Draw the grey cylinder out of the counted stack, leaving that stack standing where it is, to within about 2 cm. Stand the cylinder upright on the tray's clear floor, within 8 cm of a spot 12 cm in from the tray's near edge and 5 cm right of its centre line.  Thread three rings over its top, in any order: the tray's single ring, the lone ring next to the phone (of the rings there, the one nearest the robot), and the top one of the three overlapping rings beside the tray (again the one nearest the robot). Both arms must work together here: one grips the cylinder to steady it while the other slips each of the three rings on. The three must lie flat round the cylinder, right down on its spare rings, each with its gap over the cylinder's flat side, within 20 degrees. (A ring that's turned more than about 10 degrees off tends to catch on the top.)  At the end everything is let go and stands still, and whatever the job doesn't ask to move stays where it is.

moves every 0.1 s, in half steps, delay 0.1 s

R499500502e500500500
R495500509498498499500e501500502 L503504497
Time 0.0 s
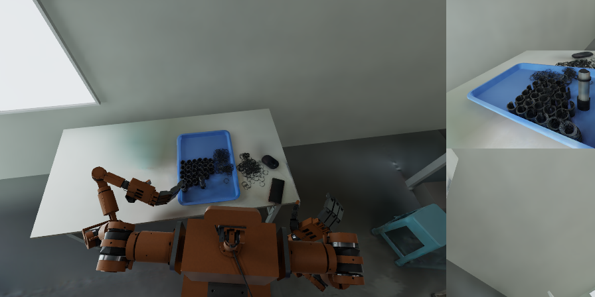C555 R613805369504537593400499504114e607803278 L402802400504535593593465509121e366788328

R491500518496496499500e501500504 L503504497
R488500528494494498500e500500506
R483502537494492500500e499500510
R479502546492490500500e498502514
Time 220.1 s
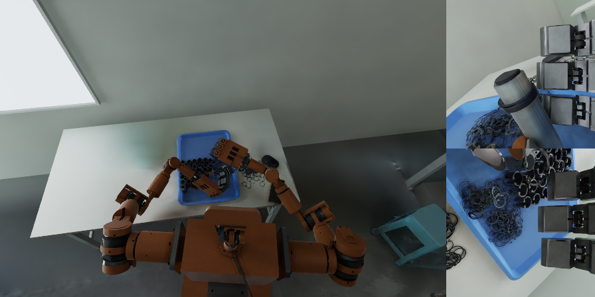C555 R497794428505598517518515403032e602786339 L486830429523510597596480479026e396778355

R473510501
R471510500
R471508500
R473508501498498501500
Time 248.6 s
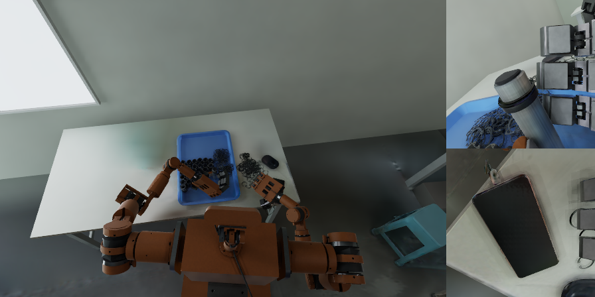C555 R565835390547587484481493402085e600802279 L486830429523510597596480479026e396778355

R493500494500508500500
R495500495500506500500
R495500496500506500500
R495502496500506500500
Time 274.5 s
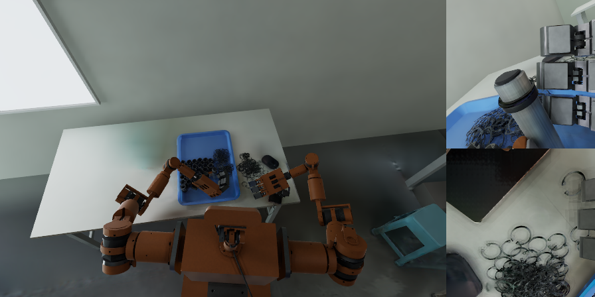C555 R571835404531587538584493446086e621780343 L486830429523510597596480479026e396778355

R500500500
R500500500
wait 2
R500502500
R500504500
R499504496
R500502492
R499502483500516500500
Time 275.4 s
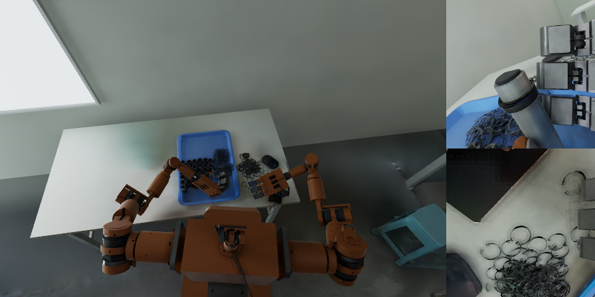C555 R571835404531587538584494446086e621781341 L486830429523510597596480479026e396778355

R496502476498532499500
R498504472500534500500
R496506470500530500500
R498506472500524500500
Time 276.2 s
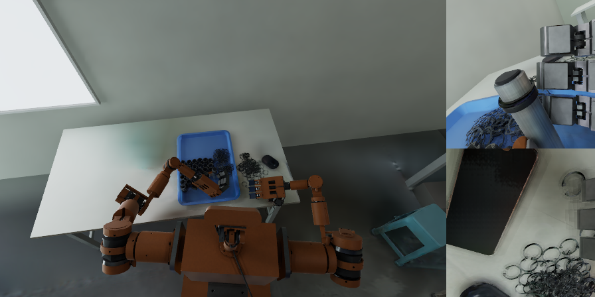C555 R568835394543587524558493419086e624795315 L486830429523510597596480479026e396778355

R491504473500526500500
R493504475500524500500
R493504475500524500500
R489504474500526500500
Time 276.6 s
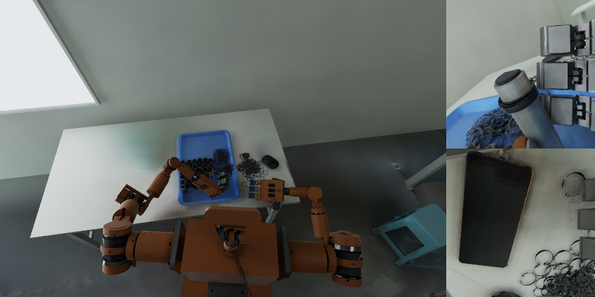C555 R568835389547587516542494410085e623799302 L486830429523510597596480479026e396778355

R490502476500524500500
R490502476500524500500
R489502474500528500500
R490504476498524499500
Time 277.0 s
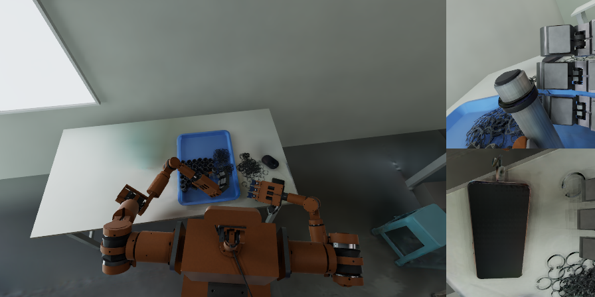C555 R566836384548587506524494403085e619801290 L486830429523510597596480479026e396778355

R488504478498524499500
R486502477500526500500
R488502478500524500500
R487504480500520500500
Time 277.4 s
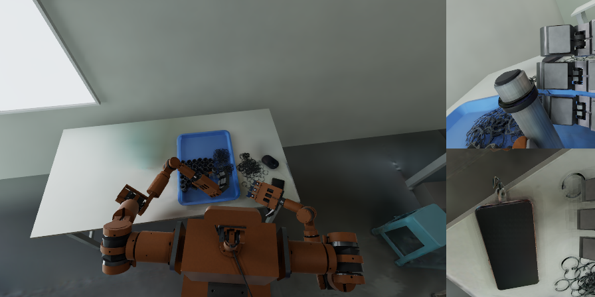C555 R563836380549587497506493400085e612802278 L486830429523510597596480479026e396778355

R487502482500520500500
R488502482500520500500
R490502485500518500500
R491502487498516499500
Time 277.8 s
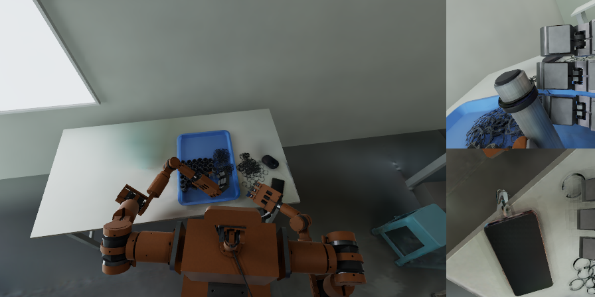C555 R561836377548587490492494401085e603800268 L486830429523510597596480479026e396778355

R491502487498514499500
R491502489500512500500
R491502489500512500500
R493502490500510500500
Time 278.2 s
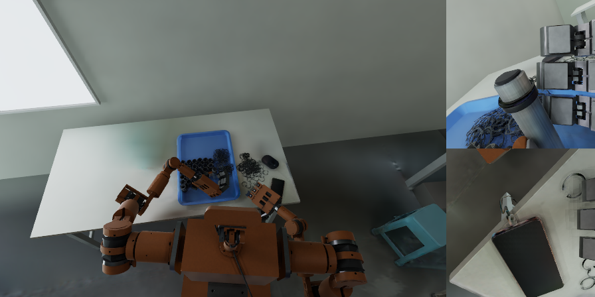C555 R559836375547587485482493402085e595798262 L486830429523510597596480479026e396778355

R494502492500508500500
R493502494498508499500e469490485
R493502494498508499500e470490487
R495502495500506500500
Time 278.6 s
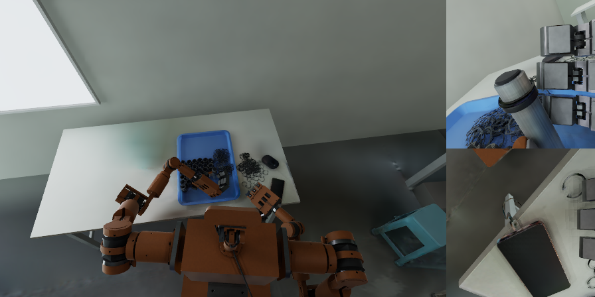C555 R558836373546587482475493403086e589796258 L486830429523510597596480479026e396778355

R495502495500506500500
R496502493500506500500
R495502495500506500500
R495502495
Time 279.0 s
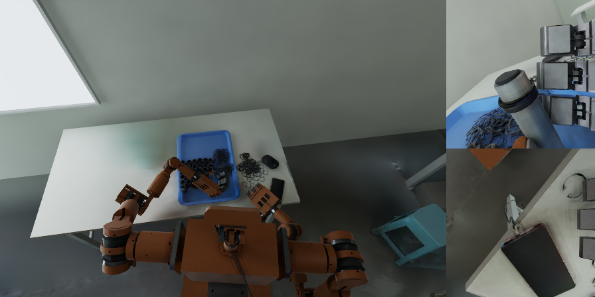C555 R557836372545587480471494405086e585794256 L486830429523510597596480479026e396778355

R495502495498504499500
R497502495498506501500
R497500497499506502500
R495502495500506500500
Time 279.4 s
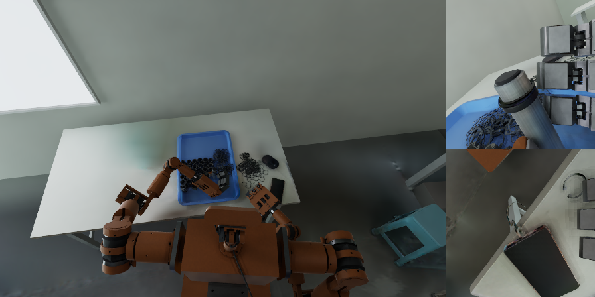C555 R556836371544587478468493406086e582792254 L486830429523510597596480479026e396778355

R495502495
R495502495500504500500
R495502496500506500500
R497502497
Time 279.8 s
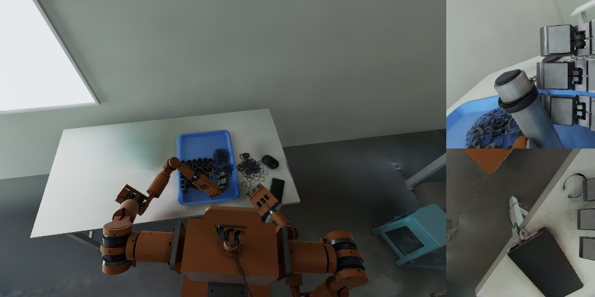C555 R556836371543587477464493407086e579791252 L486830429523510597596480479026e396778355

hold
hold
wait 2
R497500495500504500500
R498500493500506500500
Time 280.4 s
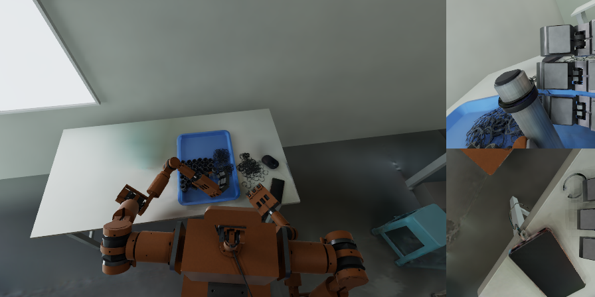C555 R556836370543587476462493408086e577789251 L486830429523510597596480479026e396778355

R498502493500506500500
R497500495500506500500
R497500495
R497500495498504499500
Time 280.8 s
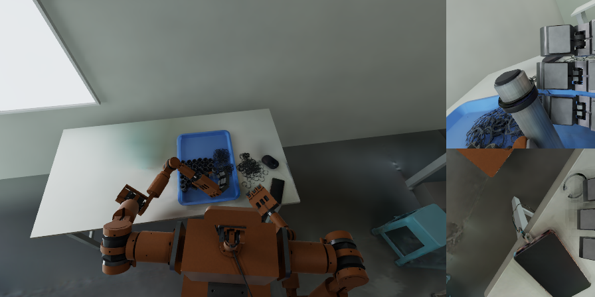C555 R555836369542587475459493409086e573787249 L486830429523510597596480479026e396778355

R497500495500506500500
R497500495
R497502495500504500500
R497502495500506500500
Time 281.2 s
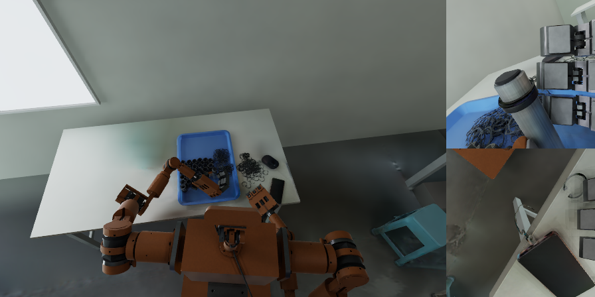C555 R554836368541587473456493410086e571785247 L486830429523510597596480479026e396778355

hold
R499500496500504500500
R497500495
R497500495498504499500
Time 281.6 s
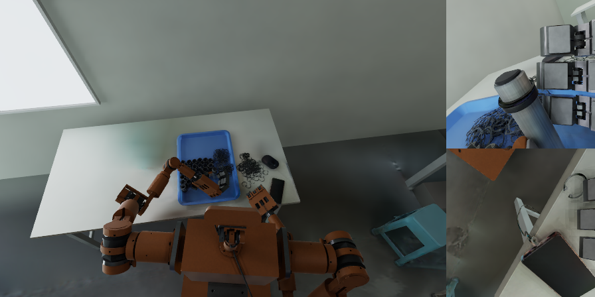C555 R554836368540587472453493412086e568782246 L486830429523510597596480479026e396778355

R497500497498506499500e472480496
R497500497
hold
hold
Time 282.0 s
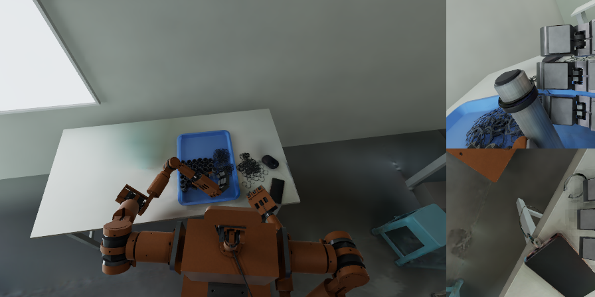C555 R553836367539587470450493413086e564779245 L486830429523510597596480479026e396778355

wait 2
R500494500
R500488500
R500484500
R500482500
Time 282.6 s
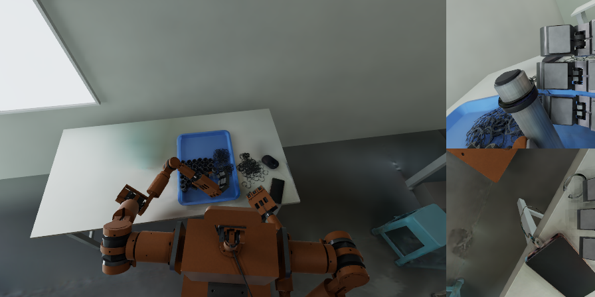C555 R553835366540587470451492413086e565780245 L486830429523510597596480479026e396778355

R502486509505486504495
R504492516511472505495
R509494521515466506496
R509494521513466506494
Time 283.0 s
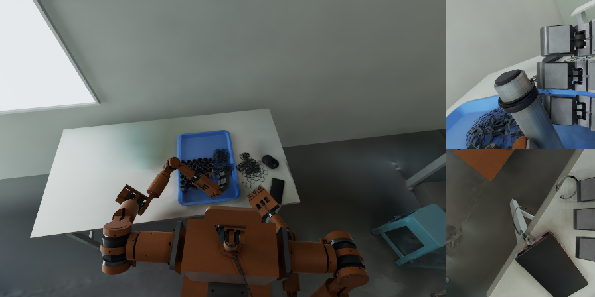C555 R554833368540589478462495408077e577787247 L486830429523510597596480479026e396778355

R509494521513466506496
R507494521513466506493
R509496519515466506496
R507496521517468507494
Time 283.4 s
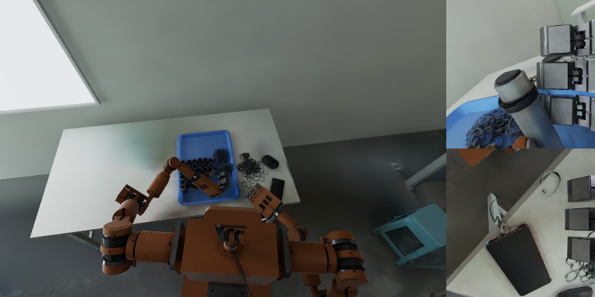C555 R555831372538592497486503401066e608796256 L486830429523510597596480479026e396778355

R505502518520474510496
R501504517521476514493
R501510513522486519500
R497512512524494524495e490498483
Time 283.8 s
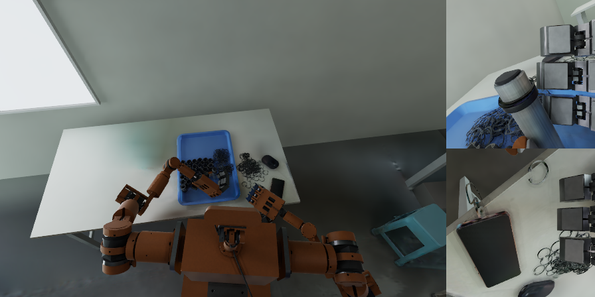C555 R556832377531593520504520402058e633794264 L486830429523510597596480479026e396778355

R489516503523500527494e432510460
R484514498521504527500
R488508497514504516500
R492508500513504514500
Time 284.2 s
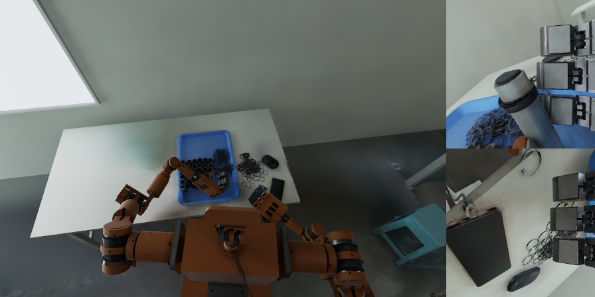C555 R555835378518591537500537407050e625795260 L486830429523510597596480479026e396778355

R493512502516506515500
R491512502516506517500
R491510502511504513500
R495508503507502510500
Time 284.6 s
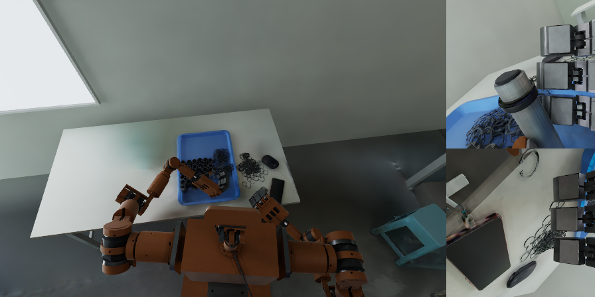C555 R554838378511588546493547412051e617797259 L486830429523510597596480479026e396778355

R497508503509502507500
R497508503507502506500
R498508501505502505500
R497506503505502504500
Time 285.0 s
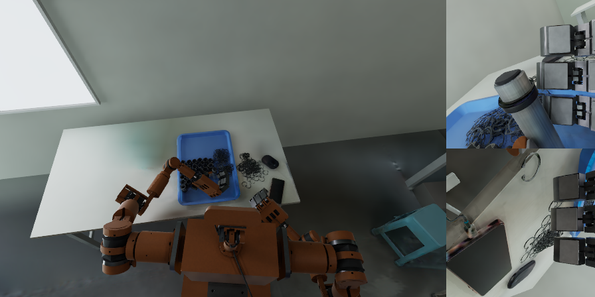C555 R553840379507586550489551414051e613798261 L486830429523510597596480479026e396778355

R497504503505502504500
R499504502
R499504502
R499504502
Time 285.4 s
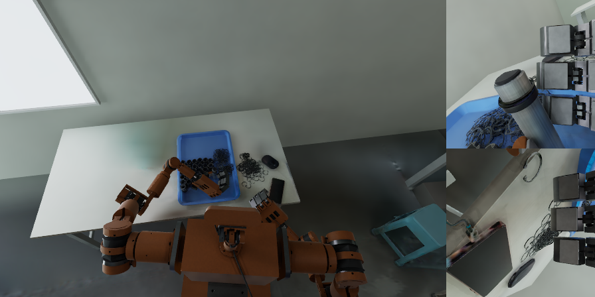C555 R553841379506585552487553416051e611798263 L486830429523510597596480479026e396778355

R499504502
R499504502
R501504502
R499504502
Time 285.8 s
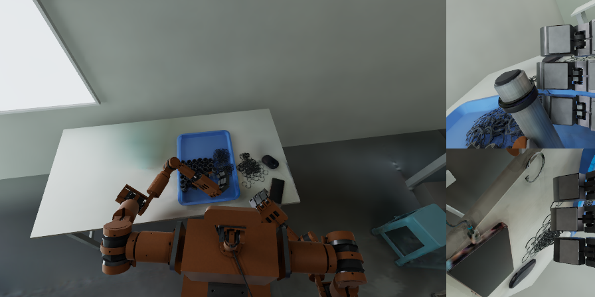C555 R553842379506585552487553416051e611799263 L486830429523510597596480479026e396778355

R499504502
R499504502
R499504502
R499504502
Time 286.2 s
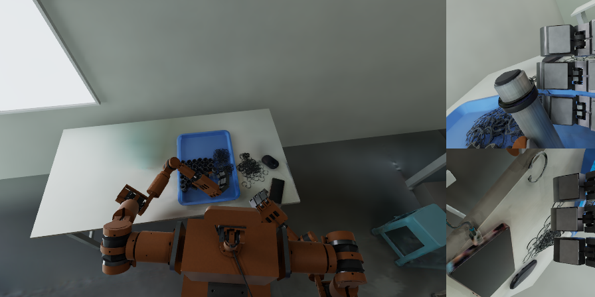C555 R553843380506585552487553416051e611799264 L486830429523510597596480479026e396778355

R499504504
hold
hold
hold
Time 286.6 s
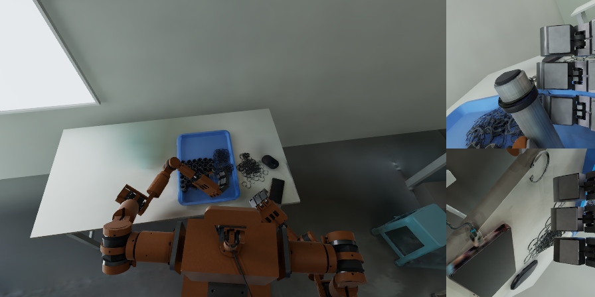C555 R553844380506585552486553416051e611799265 L486830429523510597596480479026e396778355

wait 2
R499502502
R499504504
R498504506
R498504506
R498504506
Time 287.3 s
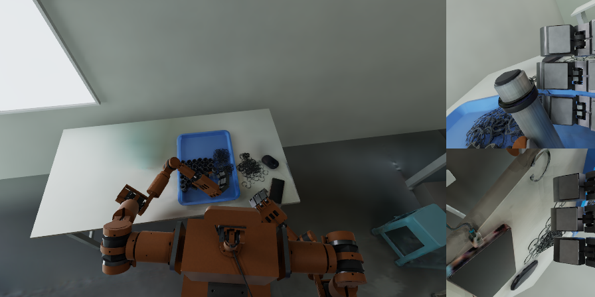C555 R553844381506585552486553416050e610799266 L486830429523510597596480479026e396778355

R499504504
R498504501
R498504501
R499504502
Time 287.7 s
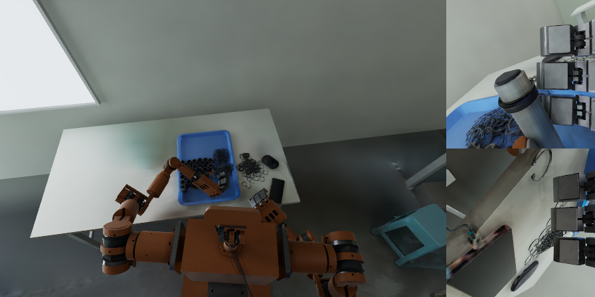C555 R553845382506585552486553416050e610800267 L486830429523510597596480479026e396778355

R499504502
R500506500
R500504500
R500504500
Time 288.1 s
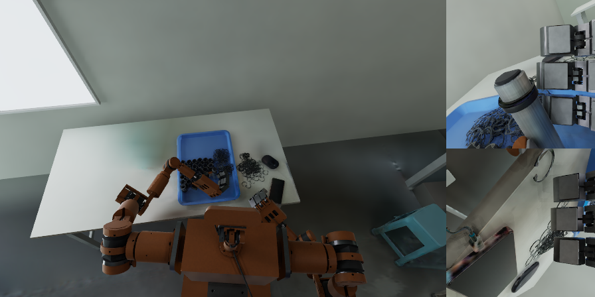C555 R553846382506585552486553416050e610800268 L486830429523510597596480479026e396778355

R500506500
R500506500
hold
hold
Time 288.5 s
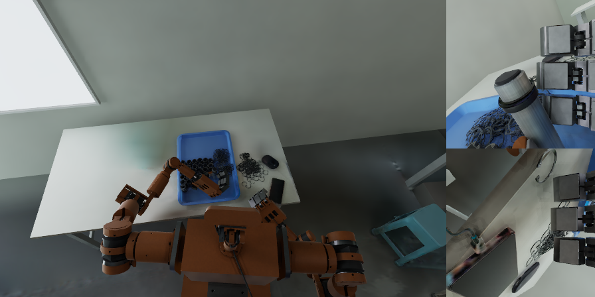C555 R552846382506585553486553416050e610800268 L486830429523510597596480479026e396778355

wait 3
R500500500500500500493
R498498499500500500493
hold
R498498499
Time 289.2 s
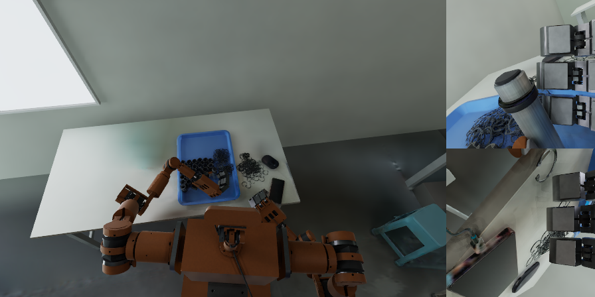C555 R552846382506585553486553417043e610800268 L486830429523510597596480479026e396778355

hold
R500498500
R500498500500500500495
R498496499500500500495
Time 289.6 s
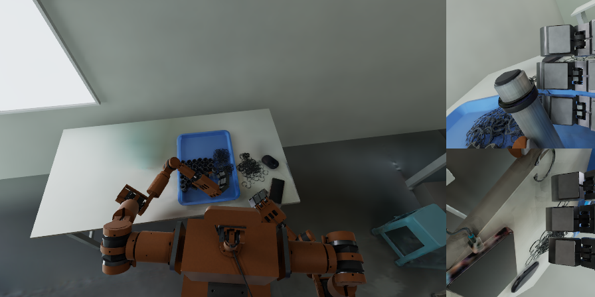C555 R552846382506585553486553417040e609800268 L486830429523510597596480479026e396778355

hold
hold
hold
hold
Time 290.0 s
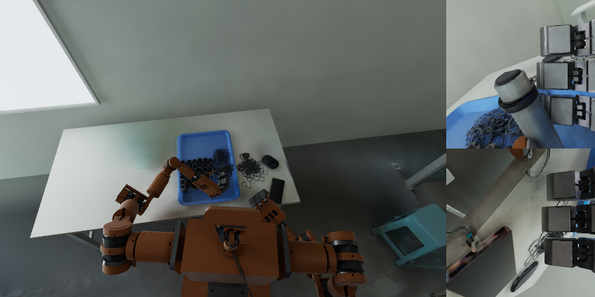C555 R552846382506585553486553417037e609800268 L486830429523510597596480479026e396778355

hold
hold
hold
hold
hold
R502500499
hold
R501500498
R501500496
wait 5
R501498498
hold
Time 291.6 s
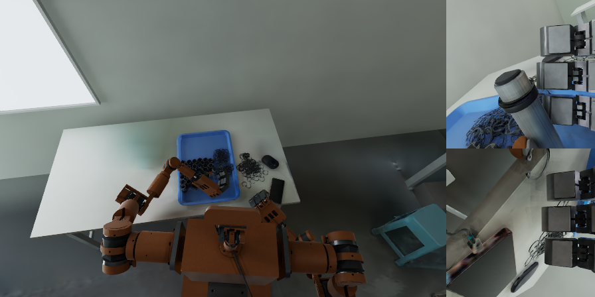C555 R552846382506585553486553416037e609800267 L486830429523510597596480479026e396778355

R501500498
hold
R501500498
R501500496
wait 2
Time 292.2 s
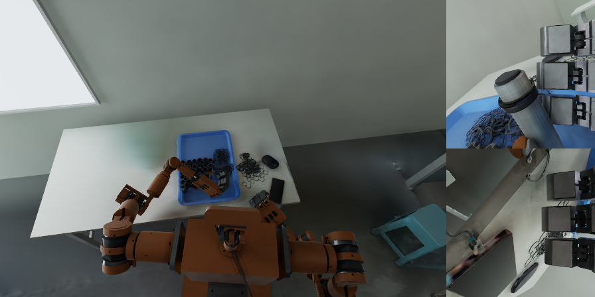C555 R552846381506585553486553416037e609800267 L486830429523510597596480479026e396778355

hold
hold
hold
R501500498
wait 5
R500498500
hold
hold
hold
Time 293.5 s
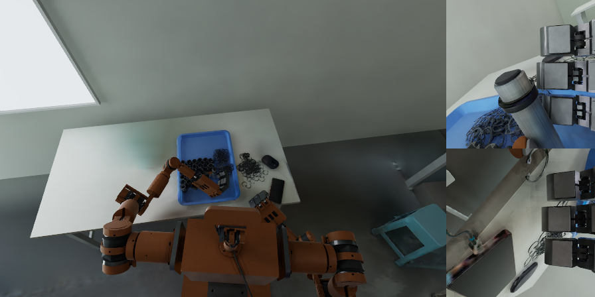C555 R552845380506585553486553416037e610800266 L486830429523510597596480479026e396778355

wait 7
R500502500
hold
hold
hold
hold
hold
R501502498
hold
hold
R500502500
hold
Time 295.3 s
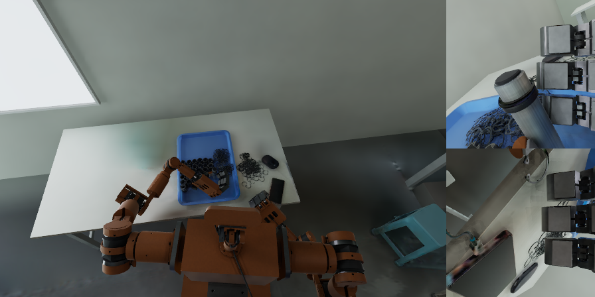C555 R552846380506585553487553416037e610800266 L486830429523510597596480479026e396778355

hold
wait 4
R500498500500500500495
R500498500500500500495
hold
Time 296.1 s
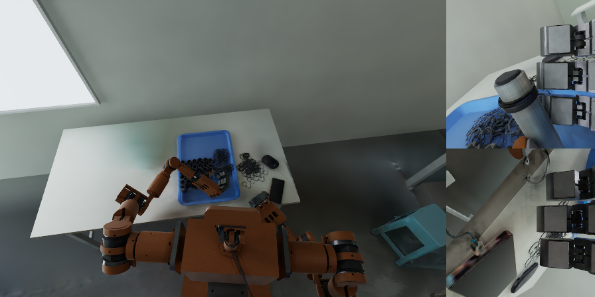C555 R552846380506585553486553416032e610800266 L486830429523510597596480479026e396778355

hold
hold
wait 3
R500498500
hold
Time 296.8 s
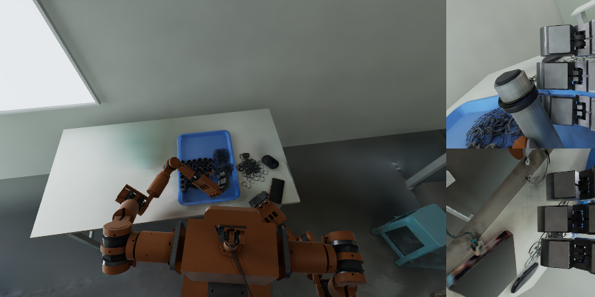C555 R552846380506585553486553416032e610800266 L486830429523510597596480479026e396778355

R500496500
R500496500
R499494502
R499494502
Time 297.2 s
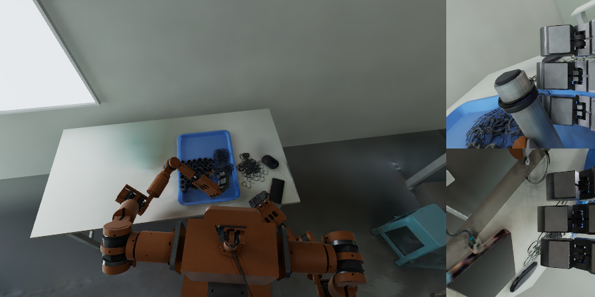C555 R552845380506585553486553416032e610800266 L486830429523510597596480479026e396778355

hold
hold
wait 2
R501492502
R501484502
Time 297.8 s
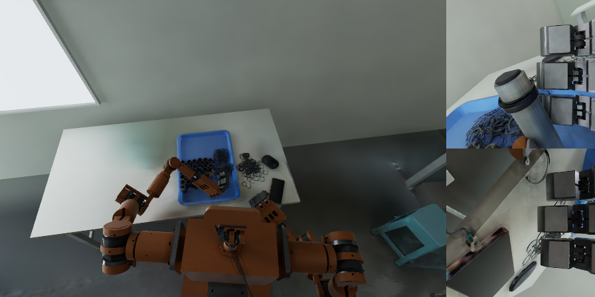C555 R552844381506585553486553416032e610799266 L486830429523510597596480479026e396778355

R499480502
R499478504
R499468510
R498460516
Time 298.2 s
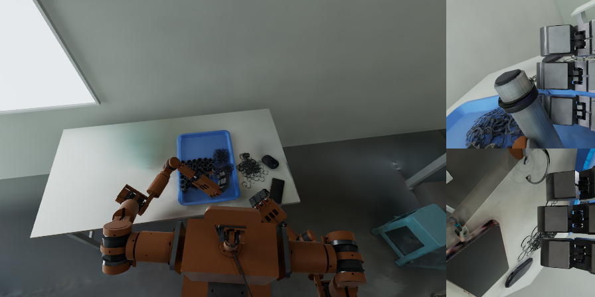C555 R552839382506585553486553416032e610799265 L486830429523510597596480479026e396778355

R496458536
R493458554
R489450559
R490442557
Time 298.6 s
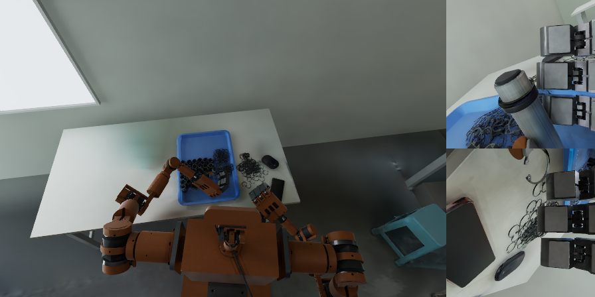C555 R551831389506585552486552416032e611800267 L486830429523510597596480479026e396778355

R484422548
R482404543
R460410545496494499500
R441422552492490498500e503510570
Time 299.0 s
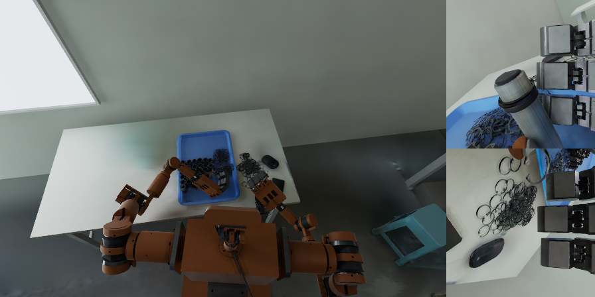C555 R546814399504586551487551415032e613801273 L486830429523510597596480479026e396778355

R454452539495492496500e496508557
R474480526497496497500
R479490517496496499500
R479490517496496499500
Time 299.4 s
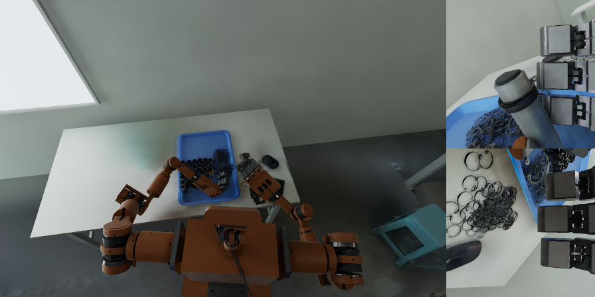C555 R538806406503588548492548412032e613802284 L486830429523510597596480479026e396778355

R477490516496496499500
R477490516496496499500
R479490517496496499500
R479490515496496499500
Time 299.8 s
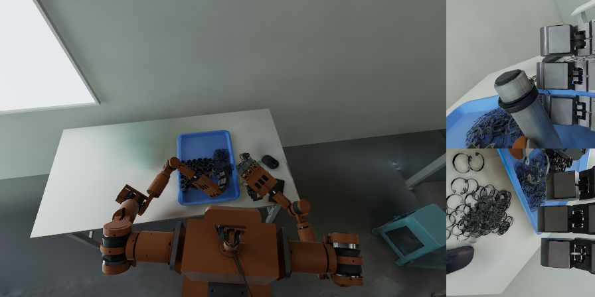C555 R533804409502590545496545411032e614802290 L486830429523510597596480479026e396778355

R479488515496496499500
R479488517496496499500
R479488517498496499500
R477490516498496499500
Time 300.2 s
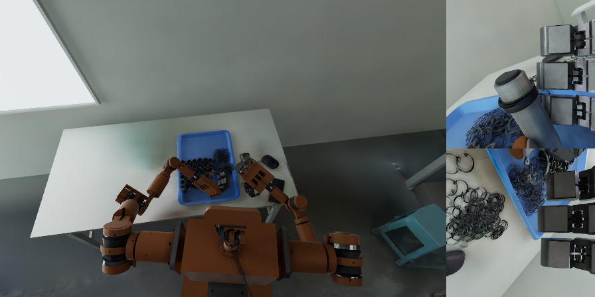C555 R529802412501591542499542409032e614802297 L486830429523510597596480479026e396778355

R477490516496494499500
R477490516496494499500
R479488517497496497500
R479490515496496499500
